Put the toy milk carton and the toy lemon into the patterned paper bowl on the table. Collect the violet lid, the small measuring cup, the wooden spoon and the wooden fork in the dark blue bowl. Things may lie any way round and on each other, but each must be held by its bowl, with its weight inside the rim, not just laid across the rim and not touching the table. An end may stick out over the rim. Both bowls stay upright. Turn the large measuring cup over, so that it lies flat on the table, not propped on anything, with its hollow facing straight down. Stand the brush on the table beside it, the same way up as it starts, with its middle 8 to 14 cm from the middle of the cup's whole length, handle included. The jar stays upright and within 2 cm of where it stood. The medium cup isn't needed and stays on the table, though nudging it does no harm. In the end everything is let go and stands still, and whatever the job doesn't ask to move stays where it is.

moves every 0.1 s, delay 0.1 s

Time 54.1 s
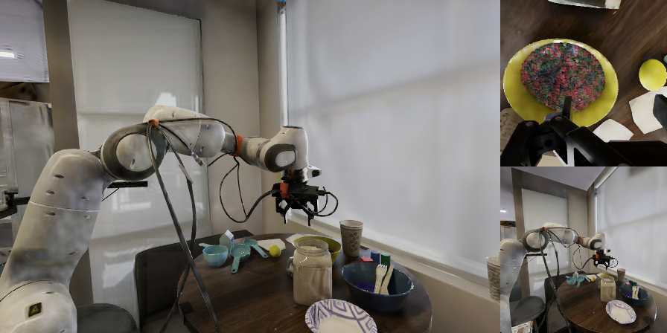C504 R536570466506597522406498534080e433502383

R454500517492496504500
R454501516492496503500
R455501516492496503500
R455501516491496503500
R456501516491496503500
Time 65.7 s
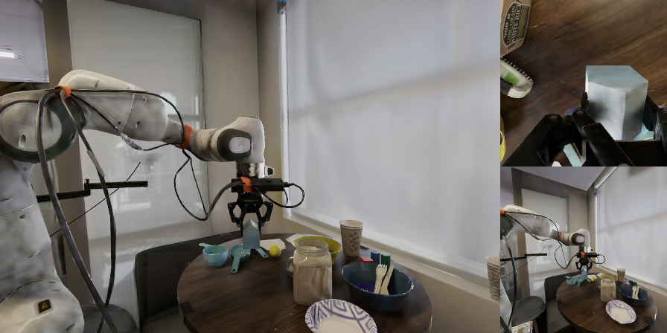C504 R499567431498600503401498490051e406490355

R512505455502493497490
R513506456502493497490
R514507456502492497490
R515508457501492497490
R516509458501492497490
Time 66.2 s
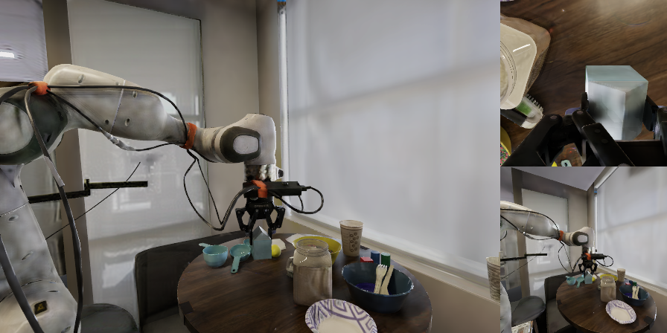C504 R505568416498600503402499482051e405490351

R518511460501492497490
R520512462501492497490
R523514464500492497490
R526516465500493497490
R531519468499493497490
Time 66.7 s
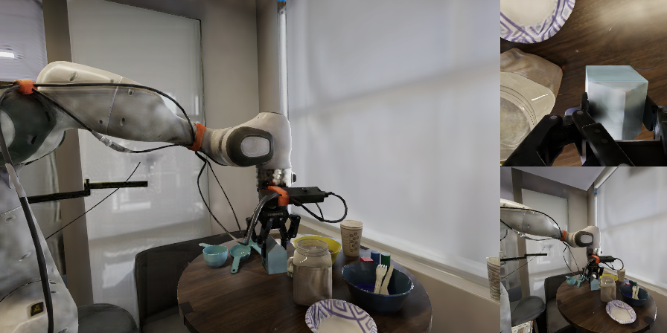C504 R513570400498600502404499473051e405490350

R534520471499493498490
R538521474498493498490
R542521477498493498490
R544523481498493498490
R546524484498494498490
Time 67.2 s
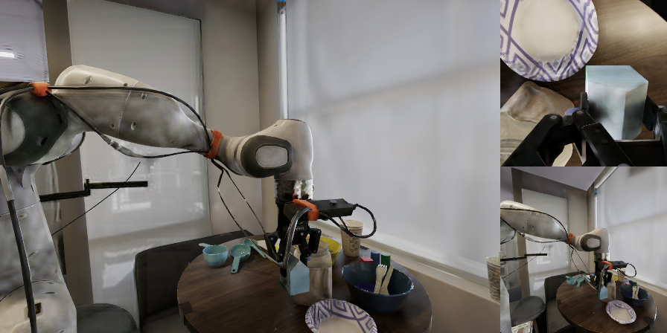C504 R524576388499600499406498465051e411491353

R546526489499495498490
R547527492500496499490
R546528495
R543527497
R536523498
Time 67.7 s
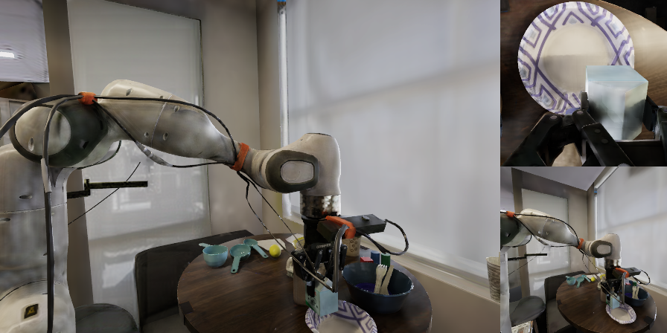C504 R539585383498600496409497459051e423494362

R529521500
R522518501
R518516502502500497490
R515514502502500497490
R511512502502500497490
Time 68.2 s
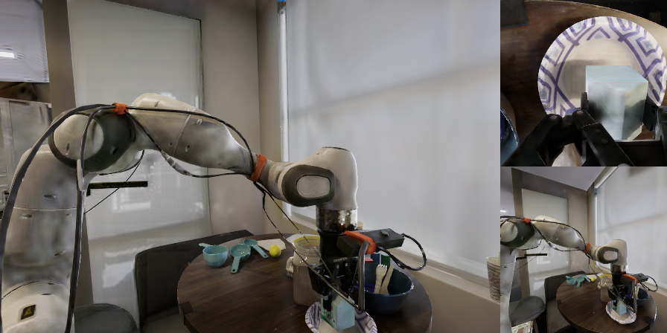C504 R545592382498600495409496459051e431497368

R508512502502501498490
R507512502502501498490
R506512502503501498490
R506512502503501498490
R505509502503500497490
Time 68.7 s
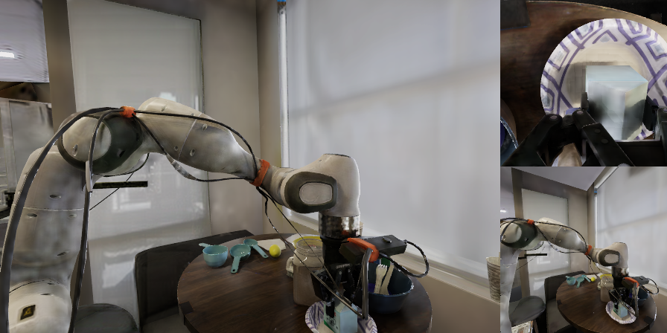C504 R546596382498600495409496459051e433498369

R504506502503500497490
R503504503503500497490
R502504503503501498490
R502504503503501498490
R502504503503501498490
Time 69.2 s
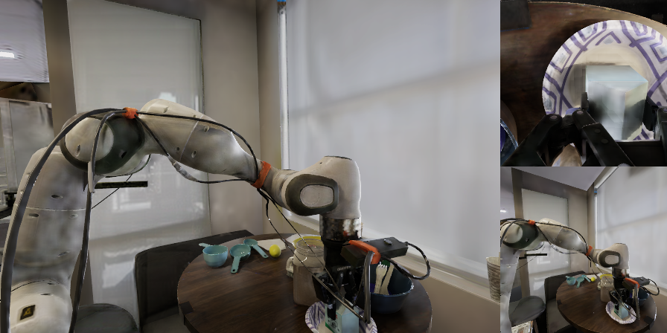C504 R547596382498600495409496459051e433498369

R501504502
R500504500
R499502500501500499515
R499500500500500500515
R498499501500500500515
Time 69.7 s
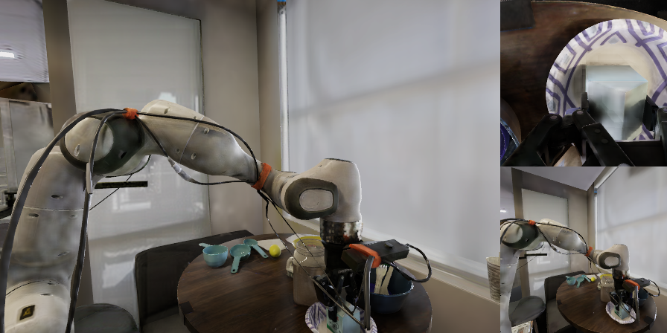C504 R548598382500600497409499459057e433498369

R498498501500500500509
R498498501
R498498501
R498498501
R498498501
R498499501
R498500501
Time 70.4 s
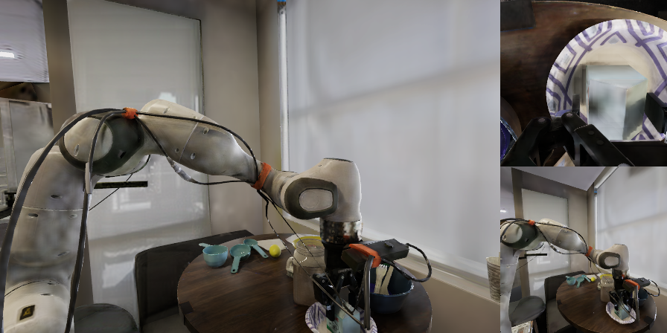C504 R548597383500600497409499459066e433498369

R498500500
hold
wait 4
R500488500
R500476500
R499463503
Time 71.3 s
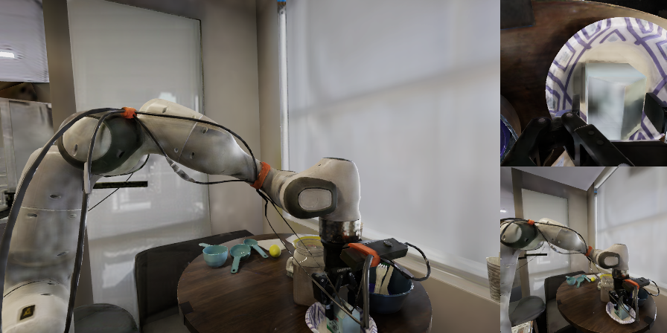C504 R548596383501600498409499459066e432498369

R499453505
R499449509
R499449512
R499452515498501501500
R499455517
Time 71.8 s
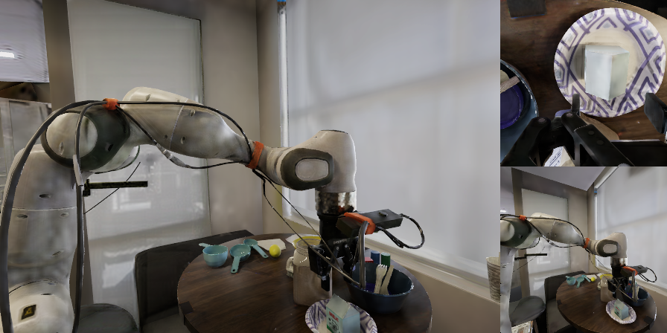C504 R546578387501600500410501457066e428496366

R498458521499501501473
R497459523499501501473
R495462527500500501476
R493465531501500501486
R491471535502500502500
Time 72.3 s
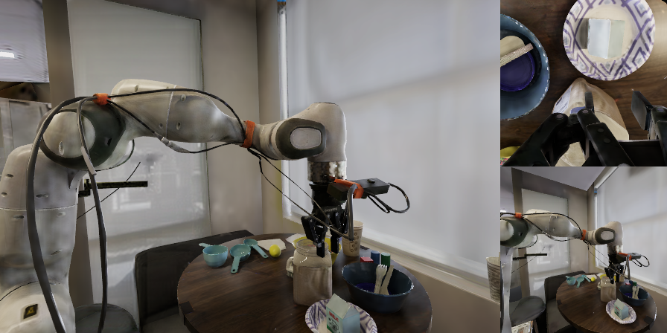C504 R544565395501600501410501456041e426495366

R489476539502500502500
R488483543503500503500
R487488546504500503500
R487494547505500504500
R486499547505500504500
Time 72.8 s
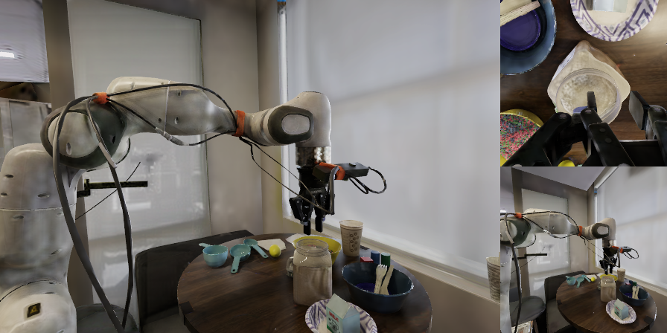C504 R538557410500600505412502452039e425495367

R486504546505500504500
R486507546505500505500
R486512546506500505500
R487516545506500505500
R488520545506500505500
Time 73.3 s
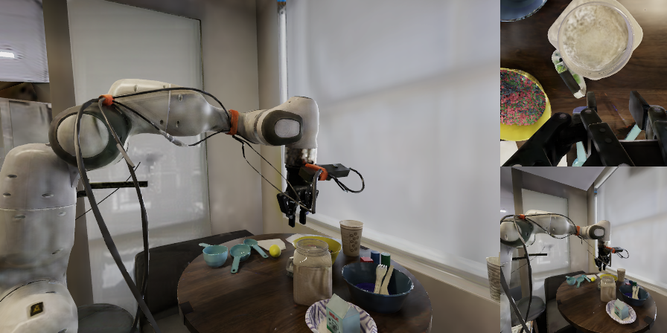C504 R530558428494599513414502449039e424495370

R490522546506500505500
R492524547507500505500
R493525547507500505500
R493525546508500505500
R493525546508500505500
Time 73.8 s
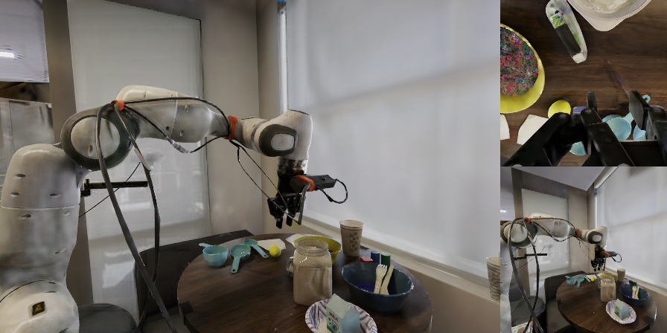C504 R523564444487597521416500446039e425496373

R493525546508499505500
R493526546509499505500
R494526546509499505500
R494527545509498506500
R494528545509498505500
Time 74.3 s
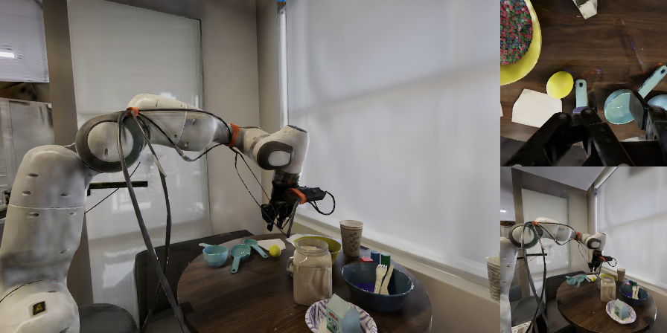C504 R516571460479593530416499445039e428498377

R495528545508497504500
R495529545507498503500
R495528544506498503500
R499522533504499502500
R500521529503499501500
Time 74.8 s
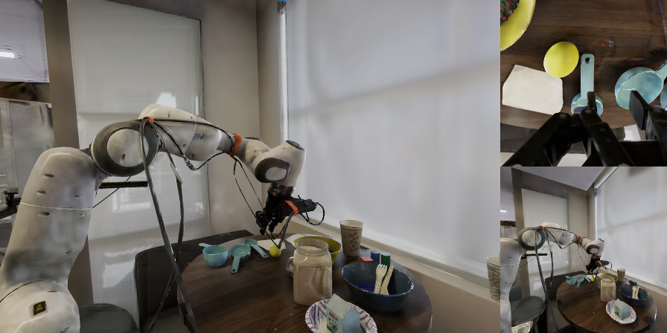C504 R510579474473589536418499443039e430500382

R502519526
R503518526
R503517524
R504517520
R505516517
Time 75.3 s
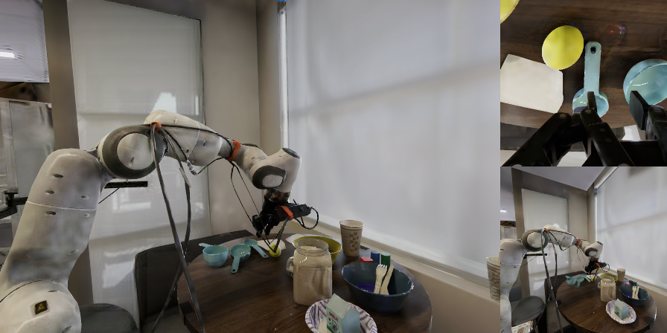C504 R508583480473589537418499442039e431502385

R506516515
R506515513
R506515513
R505516513
R505515512
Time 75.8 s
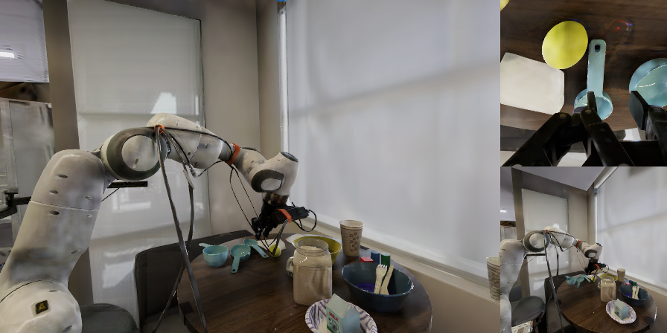C504 R507586483473589537419499442039e431503387

R505513510
R506511509
R506509507
R506508507
R506508507
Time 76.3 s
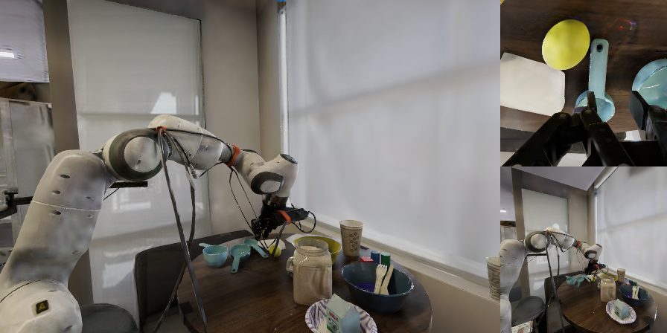C504 R507588484473589537418499442039e432503388

R506508506
R505506504
R504502503
R503499503
R502497502
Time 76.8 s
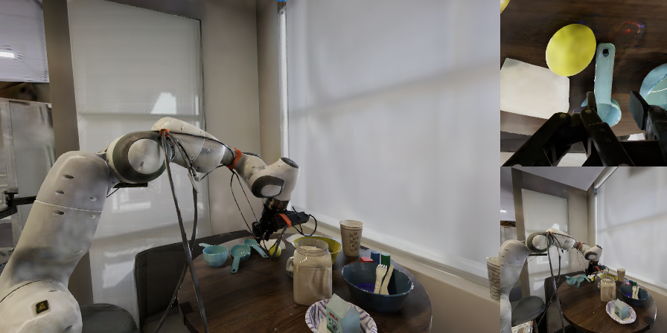C504 R508590485473589538418499443039e433504389

R501497501
hold
hold
hold
hold
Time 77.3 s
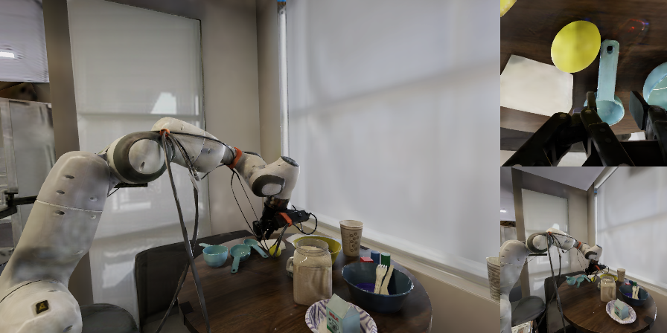C504 R508590486473588538418500443039e433505389

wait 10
R496510503
R491522507
R487531511
R487538514
R491533513
R494526510501502498500
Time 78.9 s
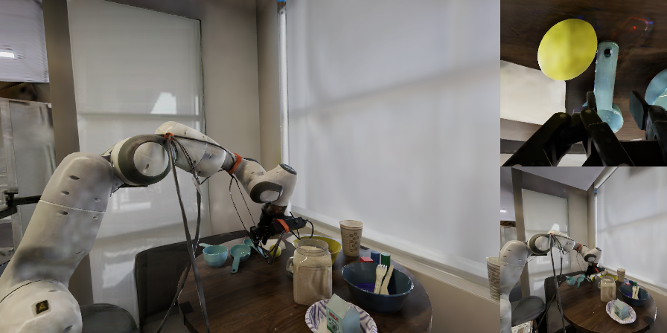C504 R504598489471588537419498442039e434506391

R496518507501502498500
R497513505501502498500
R498509504501502497500
R499506503501502497500
R499505502501502497461
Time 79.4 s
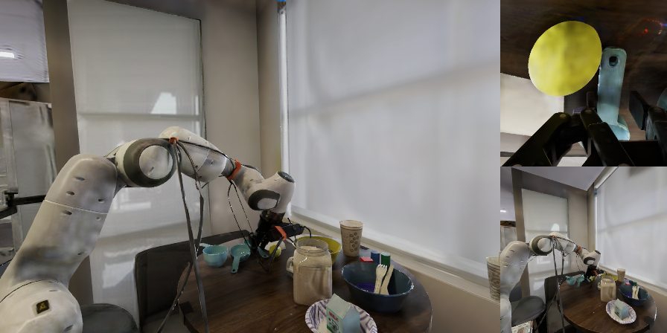C504 R503602490471588538418498442039e434507393

R499504501501502498461
R499504501501501498464
R499504501501501498474
R499504500500501498479
R498504499500501498480
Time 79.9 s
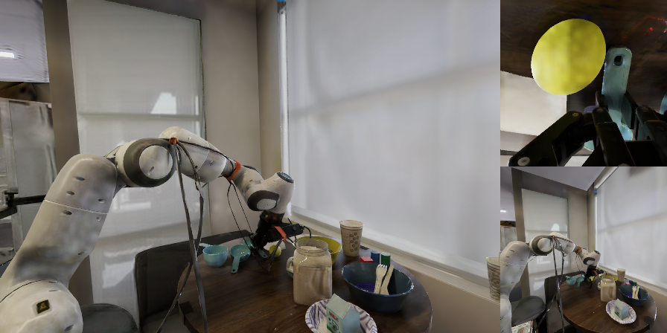C504 R504602491472588539418499443021e434507393

R498504497499501499480
R497504497
R497504497
R498504497
R498504497
